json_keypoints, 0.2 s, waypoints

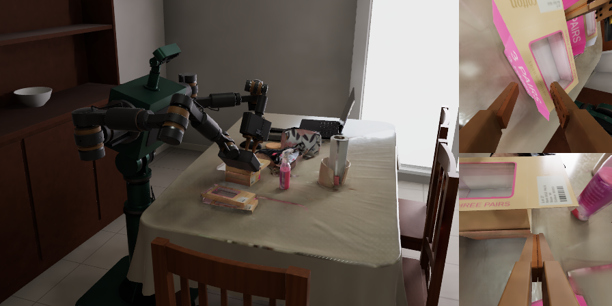R 422 42 85, 15 70 -70, 98 -20 0, 0. L 382 188 119, -6 -54 -84, -51 -71 49, 32. Camera 961 -1679 819, -32 88 -34, 94 34 0
{"right": {"points": [404.7, -41.2, 169.0, 412.4, 44.4, 84.6, 432.0, 40.3, 84.7]}, "left": {"points": [388.5, 253.0, 219.6, 368.2, 169.6, 131.7, 394.9, 206.5, 106.1]}}

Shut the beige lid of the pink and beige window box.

{"right": {"points": [398.3, -37.0, 177.9, 406.1, 48.5, 93.5, 425.7, 44.4, 93.5]}, "left": {"points": [388.3, 258.5, 218.7, 368.4, 177.6, 129.6, 395.6, 204.9, 109.3]}}
